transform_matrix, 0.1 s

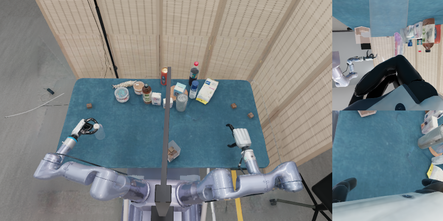R 327 -359 215, 31 53 -79, 90 11 43, 102, tips -16 72 136, -21 161 137, -27 79 86, -39 82 70, -56 79 65. L 360 413 186, 21 -97 -16, 98 20 6, 31, tips 8 97 112, 28 126 138, 30 80 88, 41 82 68, 57 79 64. Camera -136 0 1289, 50 0 -87, 4 -100 2
right matrix: -0.319 0.895 0.312 0.327 0.839 0.113 0.532 -0.359 0.441 0.431 -0.787 0.215; gripper: 0.102; thumb: -0.016 0.072 0.136; index: -0.021 0.161 0.137; middle: -0.027 0.079 0.086; ring: -0.039 0.082 0.070; little: -0.056 0.079 0.065
left matrix: 0.026 0.978 0.207 0.360 0.166 0.200 -0.966 0.413 -0.986 0.060 -0.157 0.186; gripper: 0.031; thumb: 0.008 0.097 0.112; index: 0.028 0.126 0.138; middle: 0.030 0.080 0.088; ring: 0.041 0.082 0.068; little: 0.057 0.079 0.064

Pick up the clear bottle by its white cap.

left matrix: -0.004 0.969 0.248 0.361 0.094 0.248 -0.964 0.422 -0.996 0.020 -0.092 0.181; gripper: 0.000; index: 0.028 0.126 0.139
